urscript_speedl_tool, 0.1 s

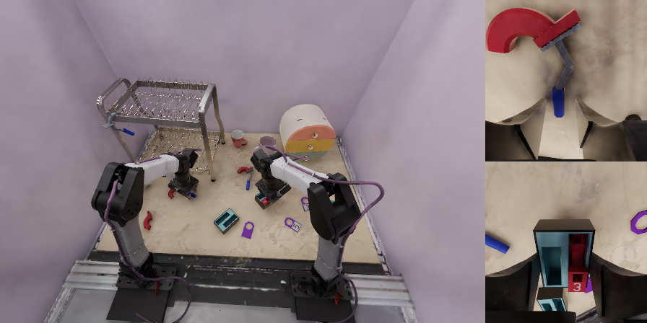R 104 738 403, 23 96 17, 59 0 -81, 61. L -251 785 447, -21 97 11, 44 -1 90, 40. Camera 801, -1 78 63, 100 1 0

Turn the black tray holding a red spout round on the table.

speedl(in_tool([-0.014, 0.012, 0.040, -0.19, 0.03, 0.48]), a=5) # right
rq_move(111) # right
speedl(in_tool([0.000, 0.000, 0.000, 0.00, 0.00, 0.00]), a=5) # left
rq_move(143) # left
